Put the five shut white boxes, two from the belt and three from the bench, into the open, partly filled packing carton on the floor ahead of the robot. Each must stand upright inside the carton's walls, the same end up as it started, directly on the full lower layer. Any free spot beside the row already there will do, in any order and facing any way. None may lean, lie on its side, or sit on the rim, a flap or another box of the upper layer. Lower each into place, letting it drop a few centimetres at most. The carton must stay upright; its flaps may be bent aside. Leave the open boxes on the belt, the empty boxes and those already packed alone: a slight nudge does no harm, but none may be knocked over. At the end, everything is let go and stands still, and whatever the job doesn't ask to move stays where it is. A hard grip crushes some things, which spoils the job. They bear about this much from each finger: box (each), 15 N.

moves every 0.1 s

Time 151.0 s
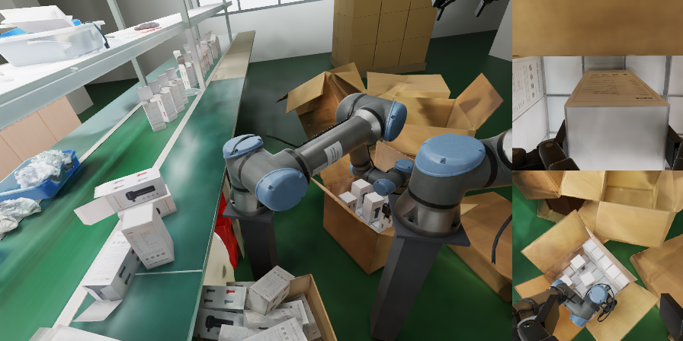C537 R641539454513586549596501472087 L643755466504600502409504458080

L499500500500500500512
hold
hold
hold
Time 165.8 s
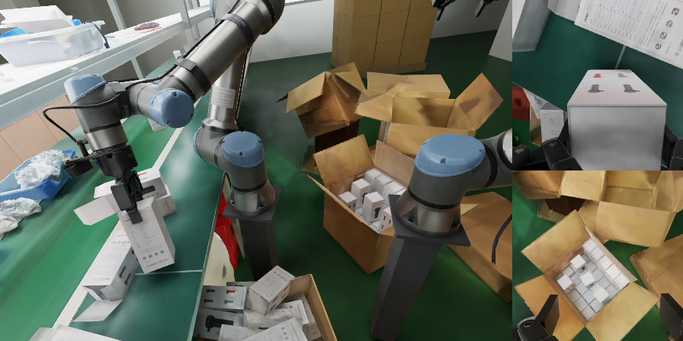C537 R641539454513586549596501472087 L417605353511594467469535588070

L517500496499496499500
L516500496499496499500
L517500496499496500500
L516500496499496500500
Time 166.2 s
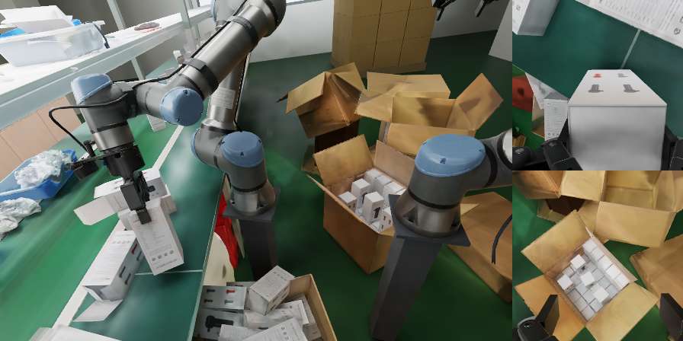C537 R641539454513586549596501472087 L422605352513593466465537586070

L516500496499496499500
L516501496499496499500
L516501496499496499500
L517501496500496500500
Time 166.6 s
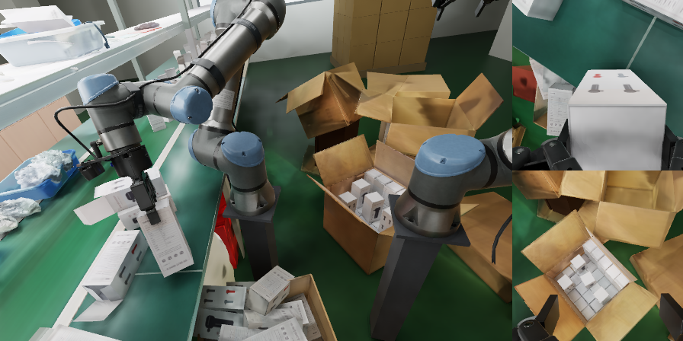C537 R641539454513586549596501472087 L428605350516592465461538584070

L516500496500496499500
L516501496499496499500
L516501496499496499500
L516501496499495500500
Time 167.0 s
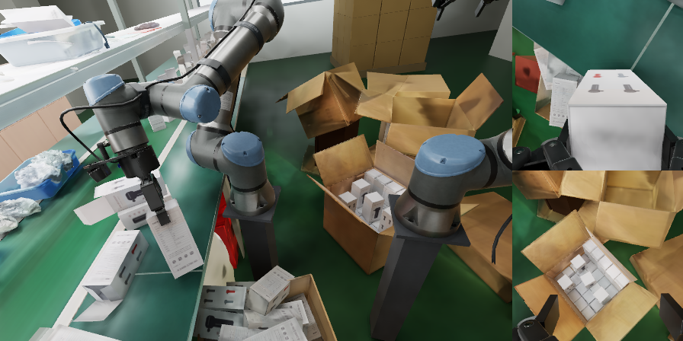C537 R641539454513586549596501472087 L434605348518592465456539581070

L516500495499495500500
L515501496499496499500
L516501495499496499500
L516501495500496499500
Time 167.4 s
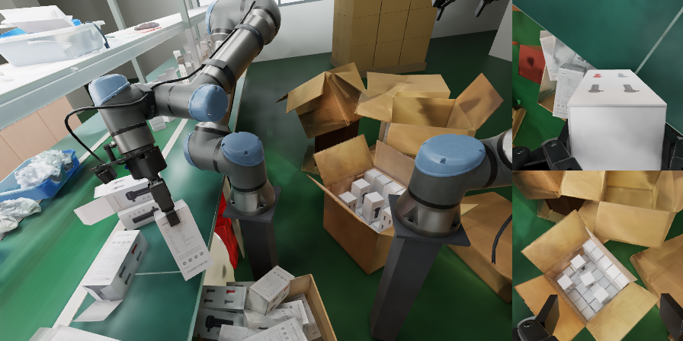C537 R641539454513586549596501472087 L440605347521591465452541578070

L517501496500495500500
L516501496500496499500
L516501496499496499500
L515501496499496499500
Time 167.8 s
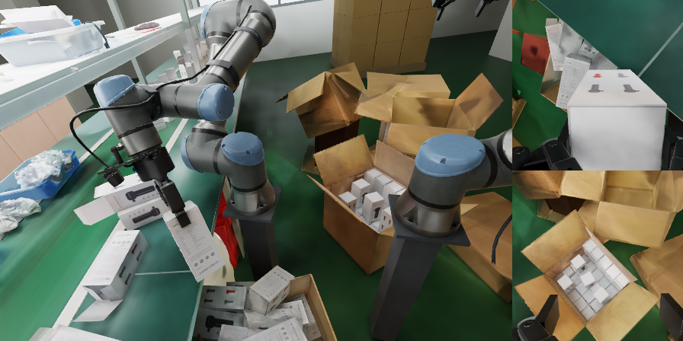C537 R641539454513586549596501472087 L446605345524591466448542575070

L516501496499495500500
L516501495500496500500
L516501495500496500500
L515501496500496500500
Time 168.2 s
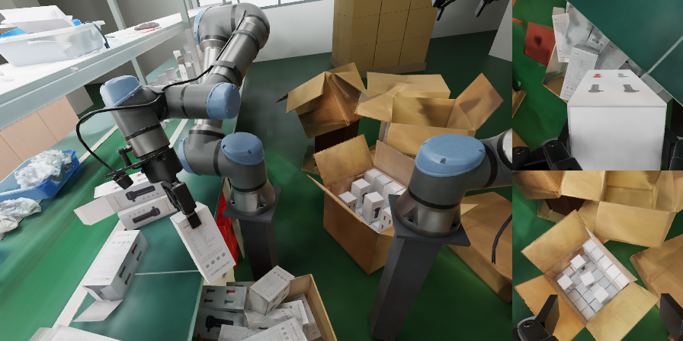C537 R641539454513586549596501472087 L451605343526591467444542571070

L515501496500496500500
L515501496500496500500
L516502496500496500500
L515502496500496500500
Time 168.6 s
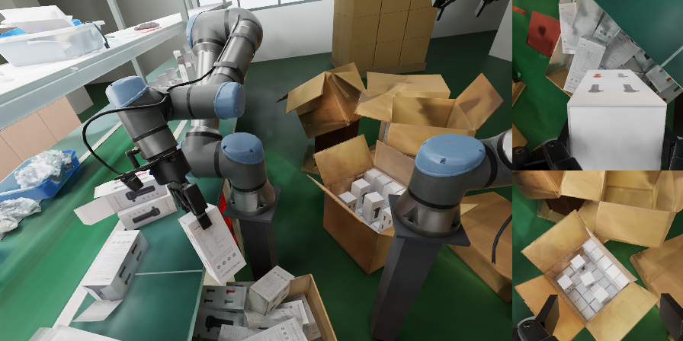C537 R641539454513586549596501472087 L457605341528591468440542568070

L515501495500496500500
L515501496500496500500
L516501496500496501500
L516501496500496501500
